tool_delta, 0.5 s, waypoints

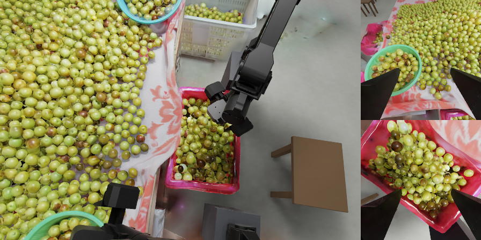R 135 677 243, -22 97 -13, -52 0 85, 85. L -173 459 -68, -76 64 14, 18 0 98, 86. Camera 735, 0 94 33, 100 0 0

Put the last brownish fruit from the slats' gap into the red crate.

R501500496500500500501 L500500500500500500501
